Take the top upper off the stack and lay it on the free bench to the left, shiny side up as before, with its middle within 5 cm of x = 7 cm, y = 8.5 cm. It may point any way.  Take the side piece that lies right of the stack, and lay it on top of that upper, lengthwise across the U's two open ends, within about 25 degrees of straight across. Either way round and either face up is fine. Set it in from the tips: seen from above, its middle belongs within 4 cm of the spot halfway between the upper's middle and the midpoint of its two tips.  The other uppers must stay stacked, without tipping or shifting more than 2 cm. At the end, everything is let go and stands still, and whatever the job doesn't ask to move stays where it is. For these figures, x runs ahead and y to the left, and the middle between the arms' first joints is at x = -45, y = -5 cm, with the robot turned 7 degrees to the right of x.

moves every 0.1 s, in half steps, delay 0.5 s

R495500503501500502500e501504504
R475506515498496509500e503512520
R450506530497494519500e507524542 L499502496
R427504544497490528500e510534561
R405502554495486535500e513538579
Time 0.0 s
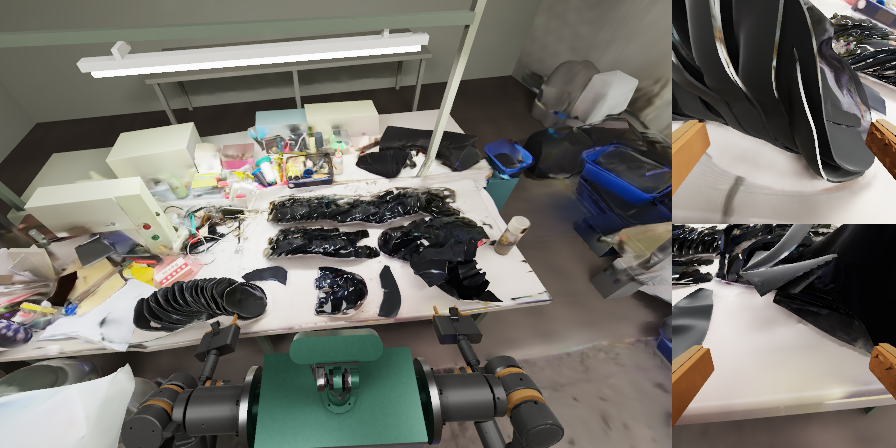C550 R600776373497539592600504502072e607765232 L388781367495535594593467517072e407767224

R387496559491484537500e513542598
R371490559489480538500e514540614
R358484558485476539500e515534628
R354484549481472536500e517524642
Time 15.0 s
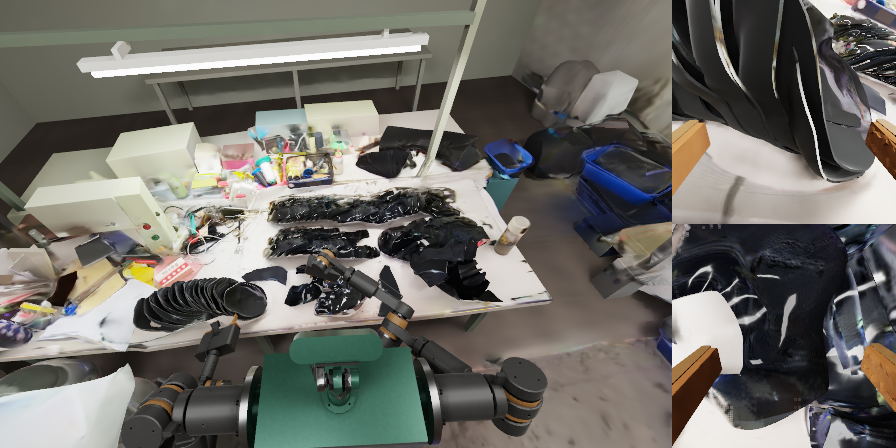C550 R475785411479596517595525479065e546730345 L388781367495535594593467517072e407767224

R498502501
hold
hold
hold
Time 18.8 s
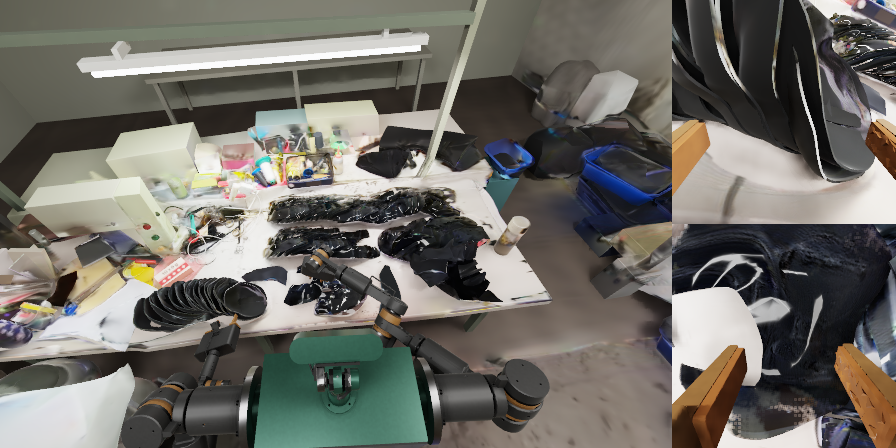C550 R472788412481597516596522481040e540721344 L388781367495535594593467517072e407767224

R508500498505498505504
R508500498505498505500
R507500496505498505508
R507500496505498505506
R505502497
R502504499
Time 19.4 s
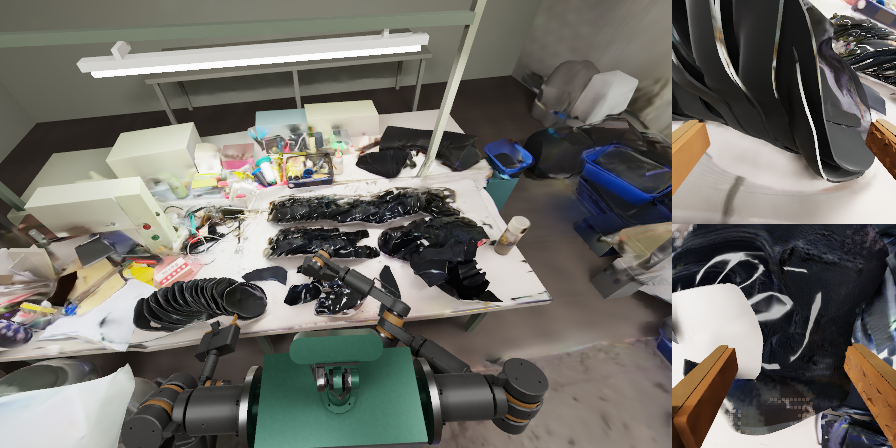C550 R472787411479596518595525482049e543726345 L388781367495535594593467517072e407767224

R500506500502500501500
R500504500
R500506500
R498506501
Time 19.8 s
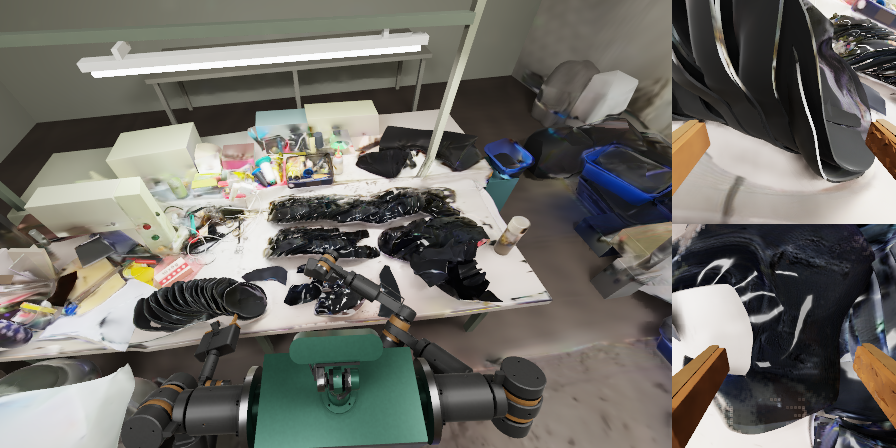C550 R474787411475595521595528484057e548734344 L388781367495535594593467517072e407767224

R498506501
hold
R501504502
R499506502
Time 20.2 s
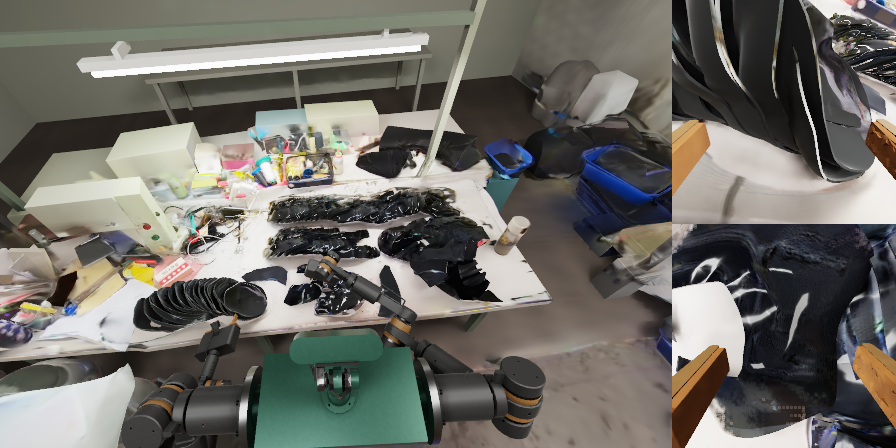C550 R474788411475594522594529484057e549735344 L388781367495535594593467517072e407767224

R498506501
hold
R498504501
R498506501
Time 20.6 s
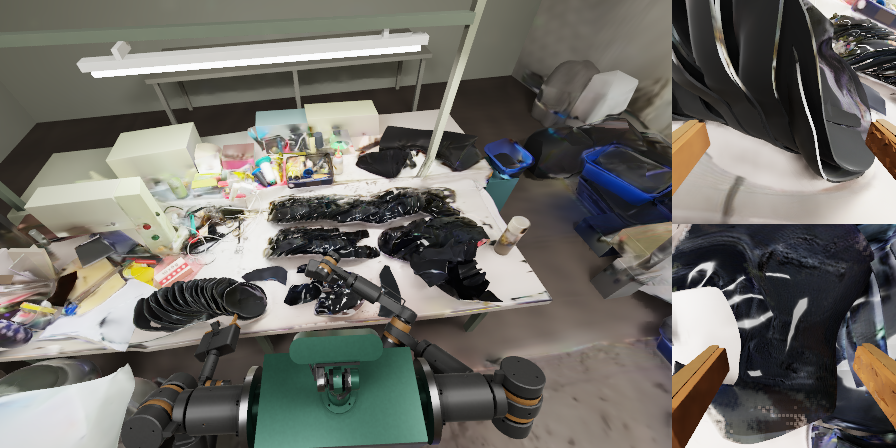C550 R474789411475594523594529484057e549735344 L388781367495535594593467517072e407767224

R498506501
R498504501
hold
hold
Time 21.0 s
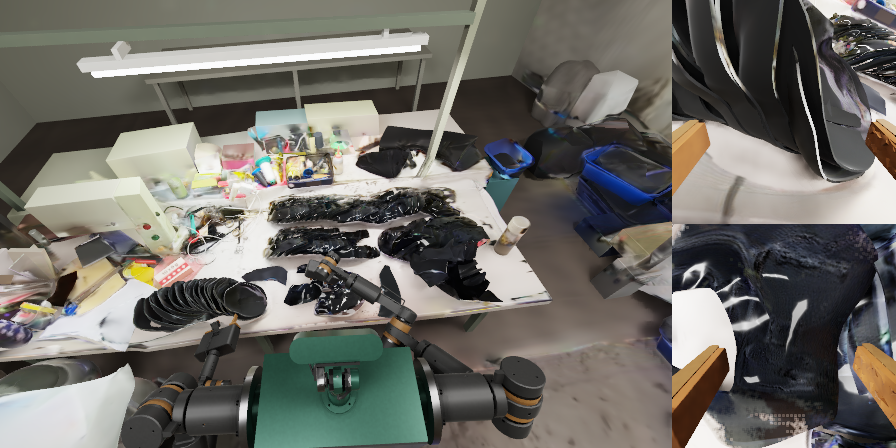C550 R474790412475594522594529484057e549735344 L388781367495535594593467517072e407767224

hold
hold
R500498500
R501496498
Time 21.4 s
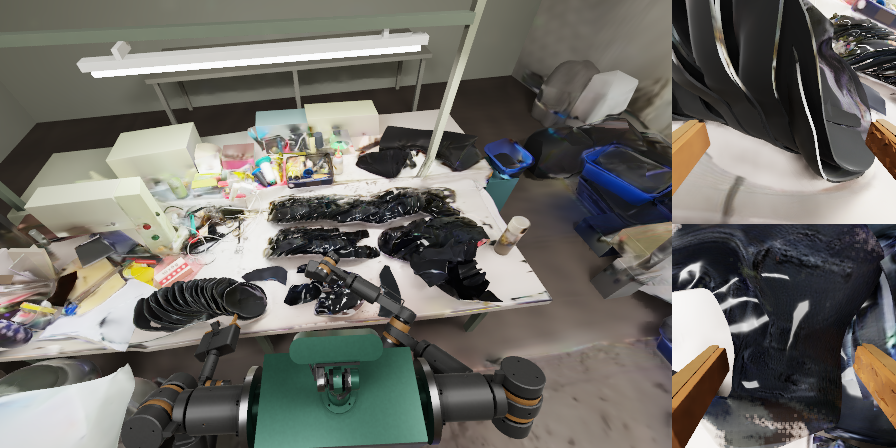C550 R474791412475594522594529483057e548735344 L388781367495535594593467517072e407767224

R495496497
R491498498
R492500500
R489500499
R496500499
R498502499
R495504497
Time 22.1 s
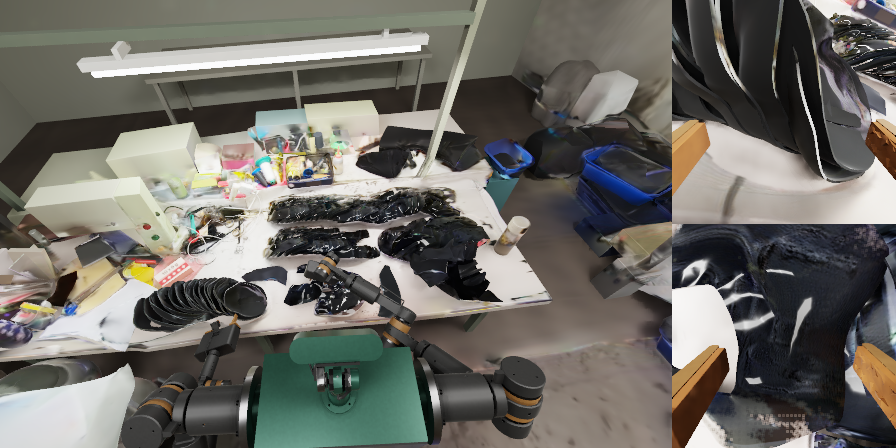C550 R473791411475594523594529484057e548735343 L388781367495535594593467517072e407767224

R493504498
R495504497501500502500
R495502497
R495504497501500504500
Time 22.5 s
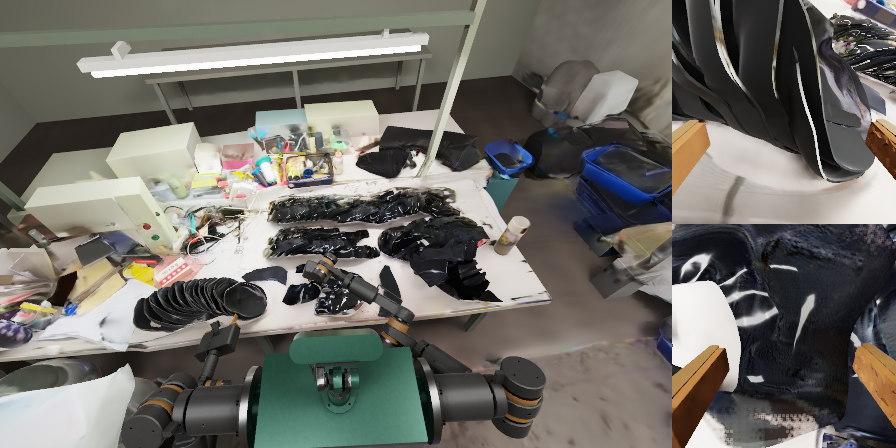C550 R472791411475594523594529484057e547733343 L388781367495535594593467517072e407767224

R493502496
R493502496
R493504496501500504500
R491506496e499514488
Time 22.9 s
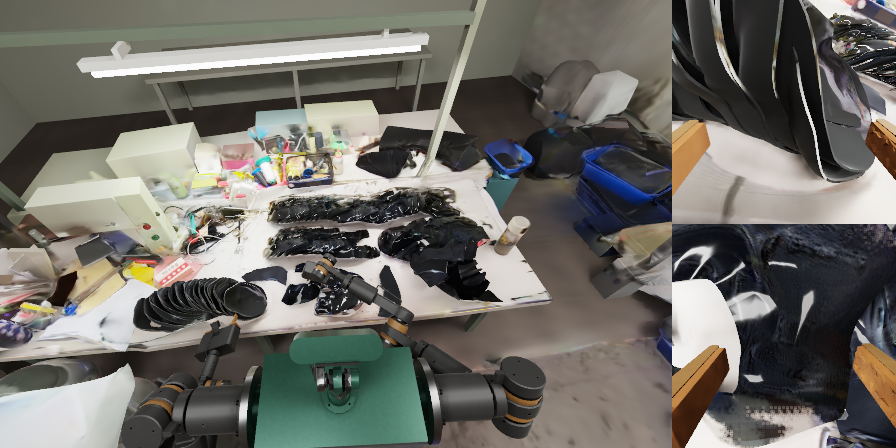C550 R471791411475594523594529485057e546734343 L388781367495535594593467517072e407767224

R491506496501502504500
R486508495
R492506494501500502500
R497502497
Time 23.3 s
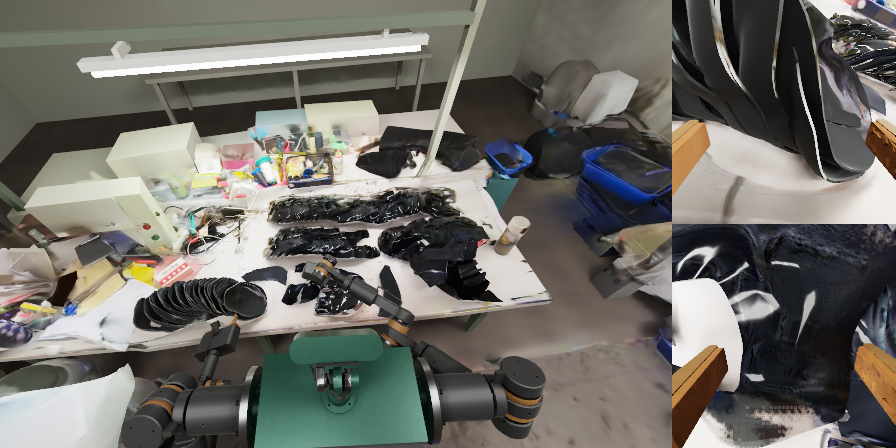C550 R471791411474593525594530486059e547735342 L388781367495535594593467517072e407767224

hold
hold
hold
hold
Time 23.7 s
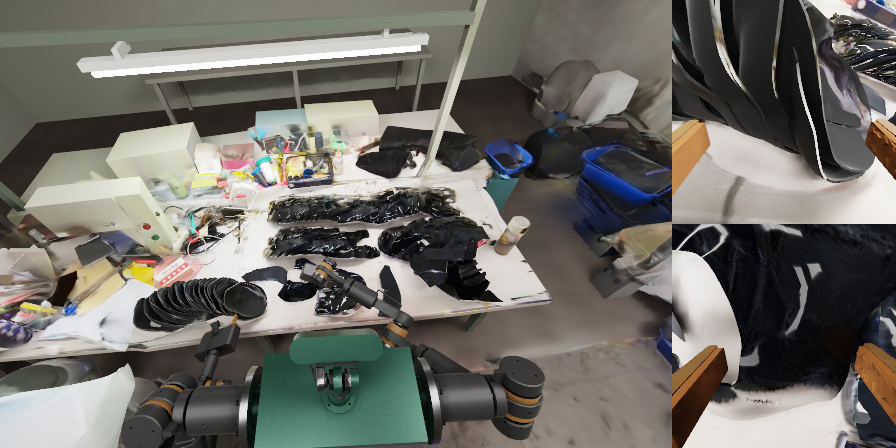C550 R468792410471592525593534485059e546737340 L388781367495535594593467517072e407767224

R502500501502502501500
R502500506503504505500
R502502506502504508500
R503500505504504507500
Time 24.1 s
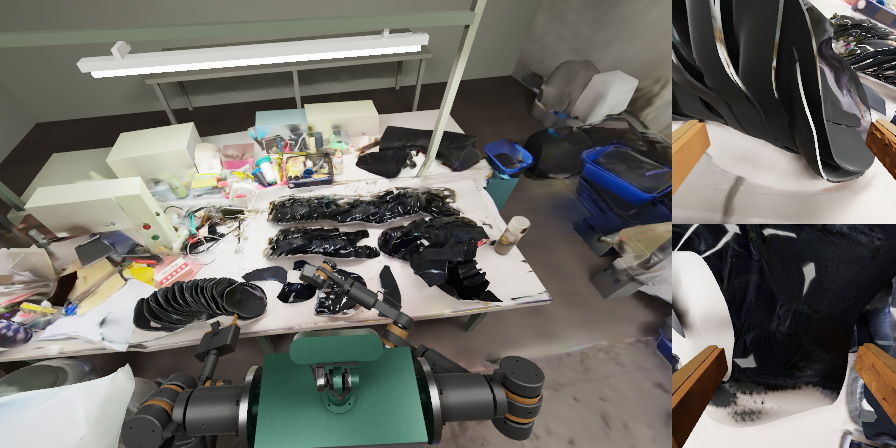C550 R467792409470592525593534485059e546738340 L388781367495535594593467517072e407767224

R503500505504504507500
R503500505503506505500
R503500503
hold
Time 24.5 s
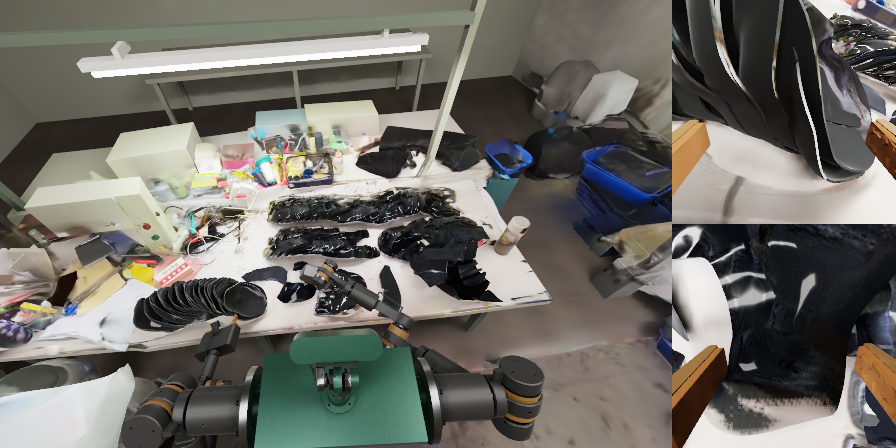C550 R467792410468591527592537484059e548739339 L388781367495535594593467517072e407767224

hold
hold
R501498502
R499494502499502498500
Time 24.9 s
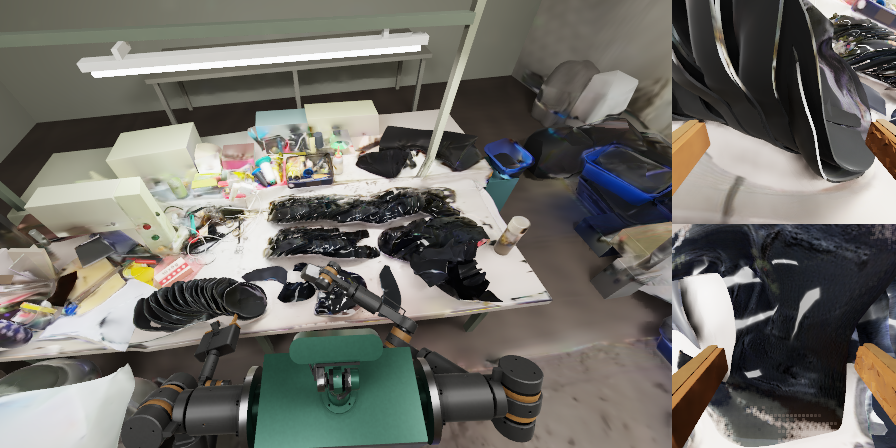C550 R467792411465589530589542482058e550743339 L388781367495535594593467517072e407767224

R499498502498506494500
R499502504498508492500
R499502504498508492500
R499500504498508492500
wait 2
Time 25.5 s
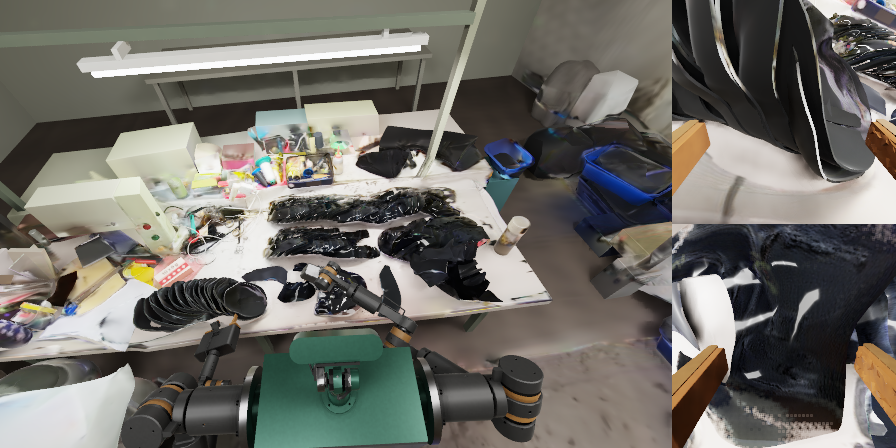C550 R468792411465589530589541481058e550742339 L388781367495535594593467517072e407767224

hold
hold
hold
hold
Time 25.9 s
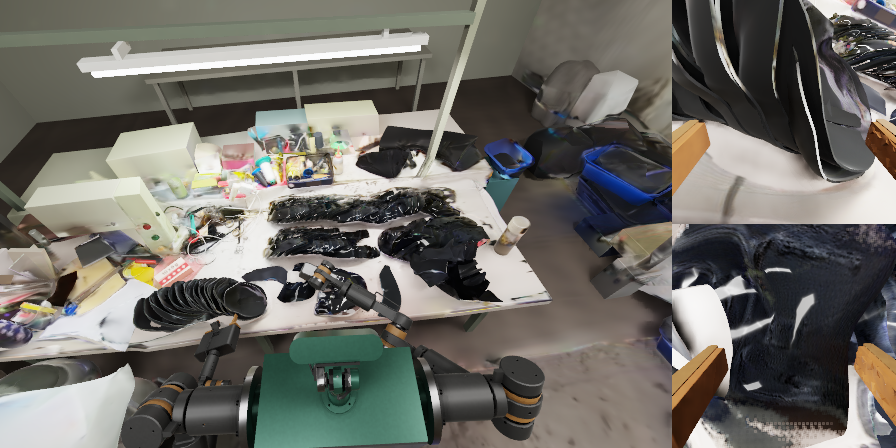C550 R467792412473591531590535475058e545737339 L388781367495535594593467517072e407767224

R500500500500500500495
R500500500500500500495
R498500499500500500491
R498500499500500500491
R500500500500500500491
R500500500500500500495
R500500500500500500495
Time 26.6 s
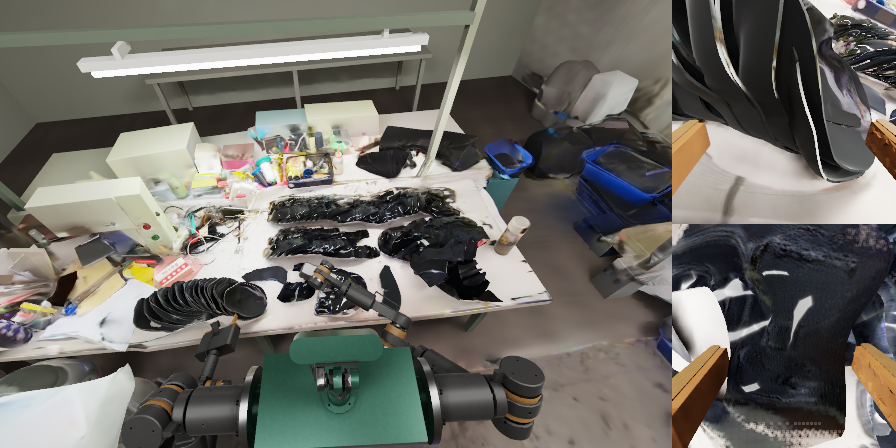C550 R467792412473591531590535474056e545737339 L388781367495535594593467517072e407767224

R500500500500500500495
R500500500500500500505
hold
hold
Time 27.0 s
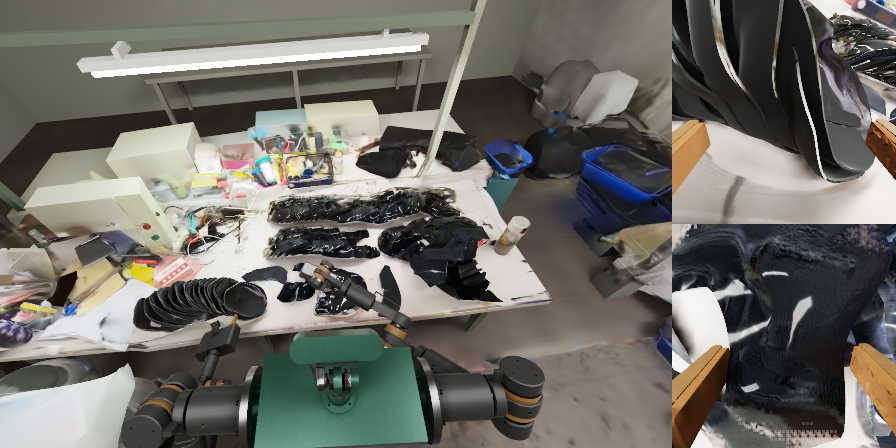C550 R467792412473591531590535474054e545737339 L388781367495535594593467517072e407767224

R497490497
R497478495
R491482488501498504500
R485488481502494506500
R486500477500492506500
R486508479500494506500
R487508481500494506500
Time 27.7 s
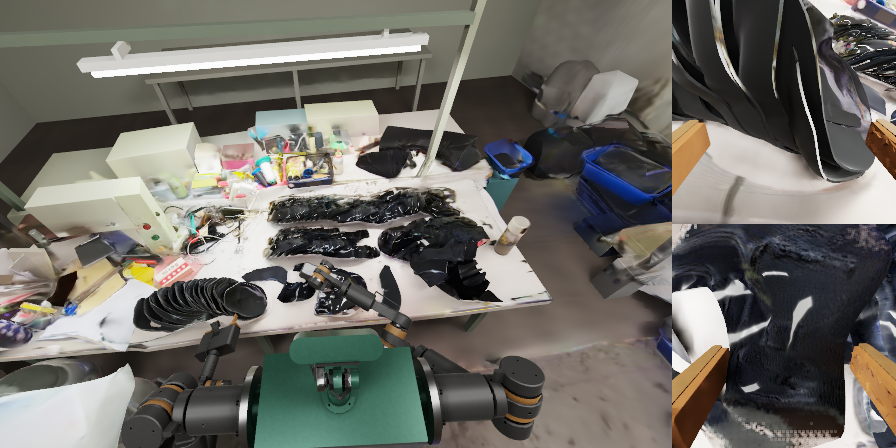C550 R468791412474592531590534474054e545737339 L388781367495535594593467517072e407767224

R489506482502494506500
R492506486502496506500
R492506486499496504500
R493506487499496504500
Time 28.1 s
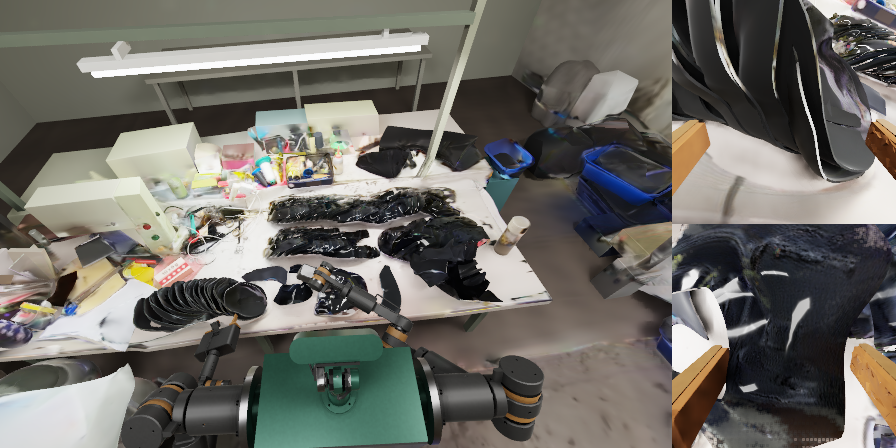C550 R465789408469590530590538478054e546740338 L388781367495535594593467517072e407767224

R491506490501496504500
R493506489501496504500
R493504489501496504500
R496504491499496502500
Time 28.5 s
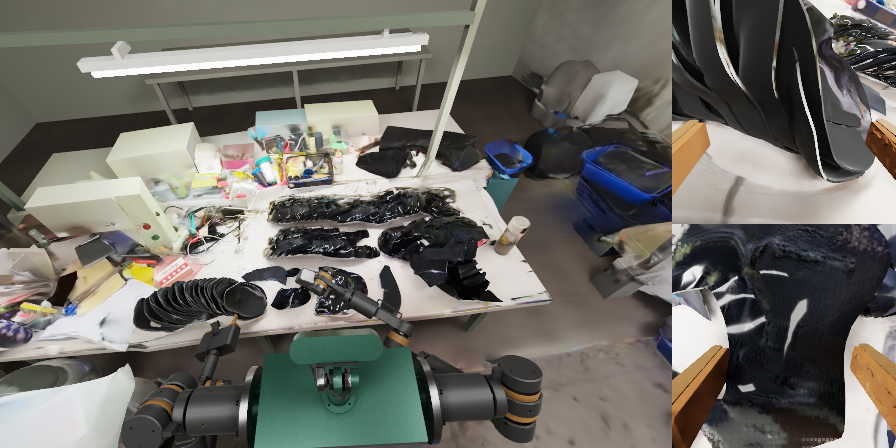C550 R463790404464589529589542482054e547744335 L388781367495535594593467517072e407767224

R496502491499496502500
R494502493
R495504495501498502500
R497502497
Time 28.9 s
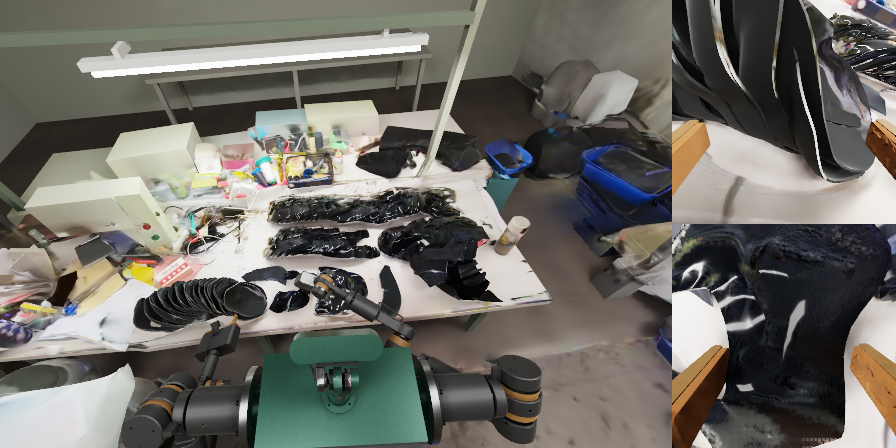C550 R461791402460587528588545485054e548746334 L388781367495535594593467517072e407767224

R499502496
R499504498
R499506498
R499506498
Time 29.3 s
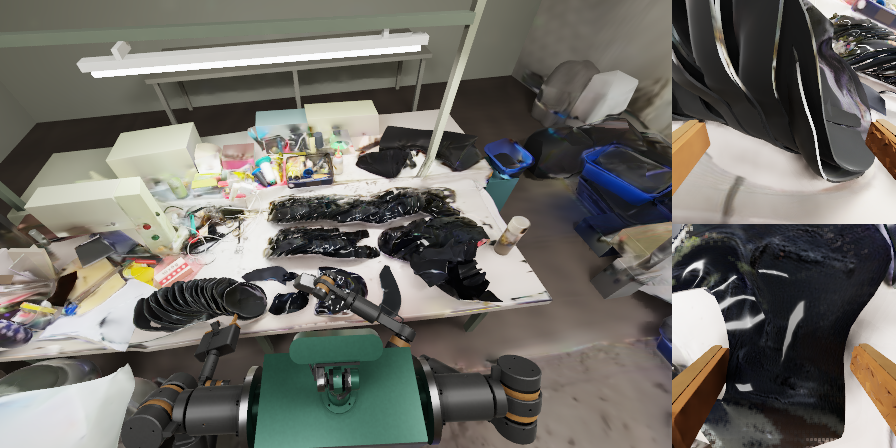C550 R460792400459587527588546487054e549747333 L388781367495535594593467517072e407767224

R498506499
R498504499
R499504498
R500506500
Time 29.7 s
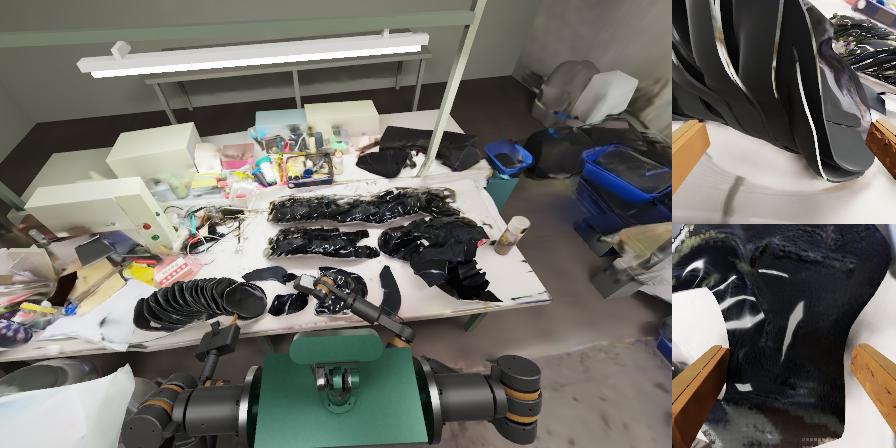C550 R459793399458587527588546488054e549748333 L388781367495535594593467517072e407767224

R500506500
R500506500
R500508500
R500504500
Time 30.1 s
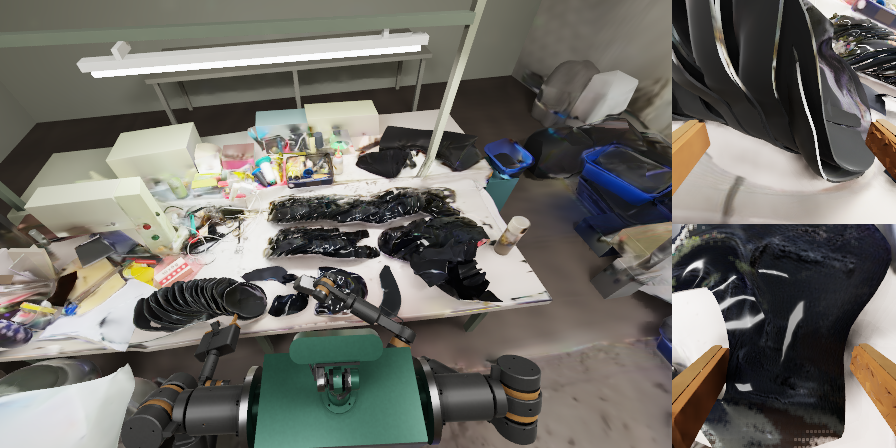C550 R459794399458587527588546488054e549748332 L388781367495535594593467517072e407767224

hold
hold
hold
R500500500501500502514
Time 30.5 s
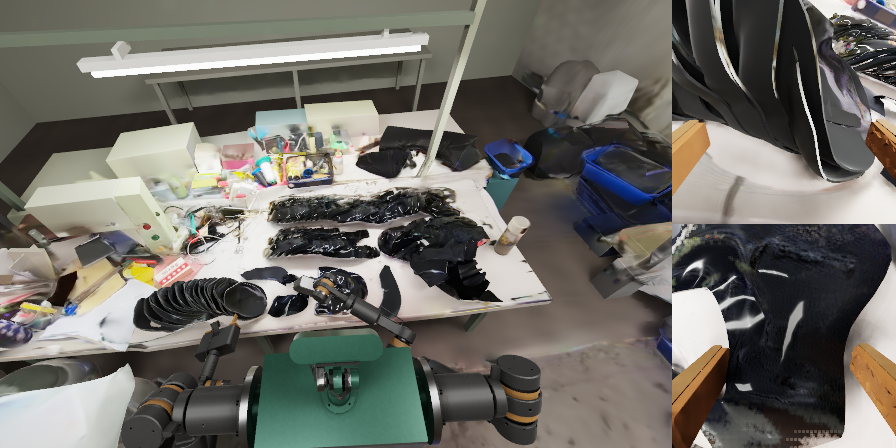C550 R459795399458587527588547488054e549748332 L388781367495535594593467517072e407767224

R500500500501500502512
R500500500500500500506
hold
hold
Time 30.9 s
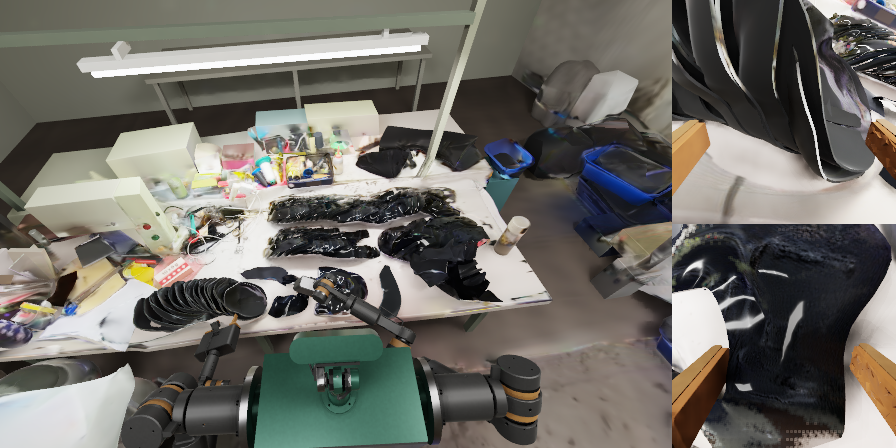C550 R459795399458587527588547488054e549748332 L388781367495535594593467517072e407767224

hold
R505490497
R511480493
R505486497
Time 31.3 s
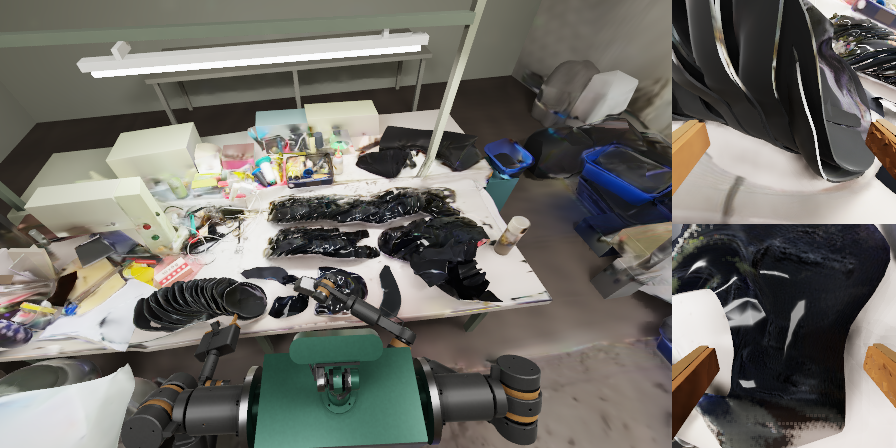C550 R459796399457586527587547488067e549749332 L388781367495535594593467517072e407767224

R507486496
R511478493
R505484497
R502484499
R502476499
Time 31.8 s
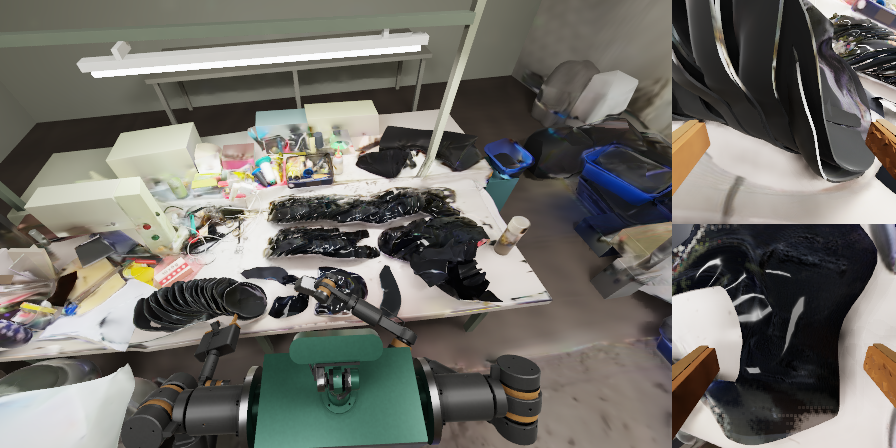C550 R460793398457586527588547489067e550749332 L388781367495535594593467517072e407767224

R500472500
R500470500
R500474500
R500474500
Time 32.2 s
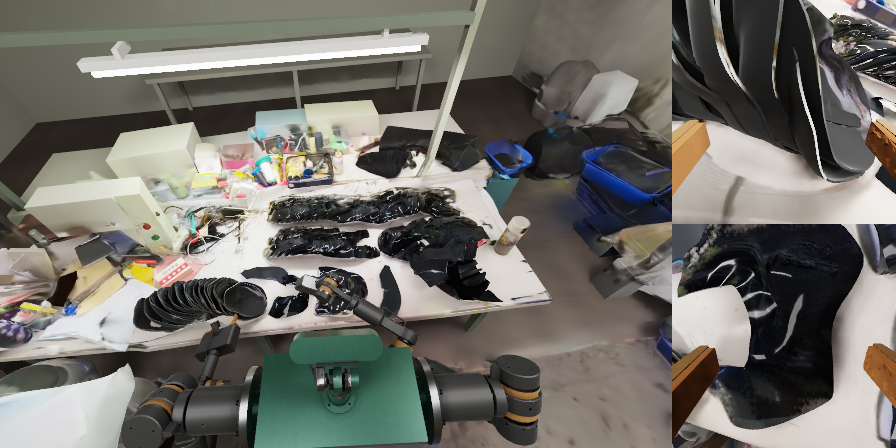C550 R462790397457586527588547489067e551750332 L388781367495535594593467517072e407767224

R500474500
R500472500
R500472500
R500472500
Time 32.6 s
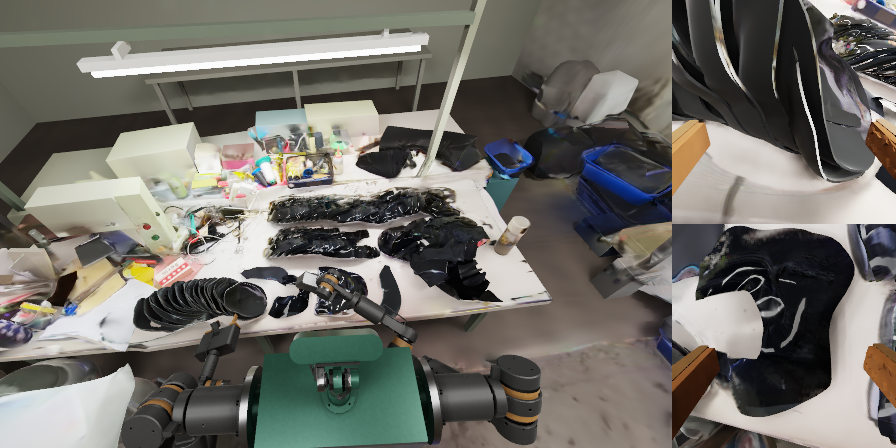C550 R463784398458586527588547488067e551749333 L388781367495535594593467517072e407767224

R499480498
R500492500
hold
hold
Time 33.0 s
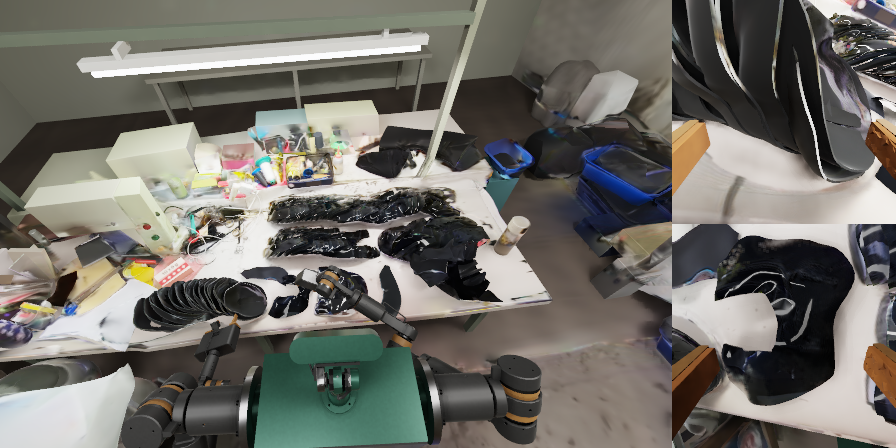C550 R463779398458586527588547488067e550747334 L388781367495535594593467517072e407767224

hold
R498524501495498495500e494494502
R498568499488496487500e485482504
R503576497488498485500e484482502
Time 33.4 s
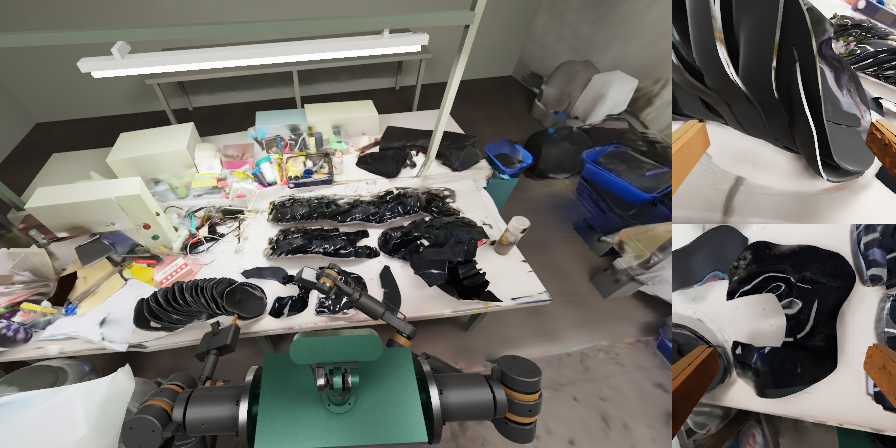C550 R463776397458586527588547488067e549746335 L388781367495535594593467517072e407767224

R506538498494500493500e494492500
R500506500
hold
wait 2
R499508502e498498501
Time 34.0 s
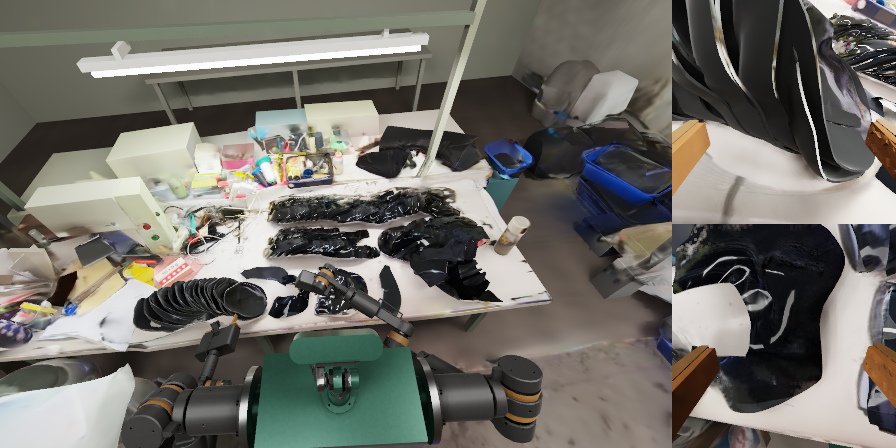C550 R463787397464591520591539486067e547743336 L388781367495535594593467517072e407767224

R493522504e493496498
R491524504e493494498
R496512501e496496501
hold
hold
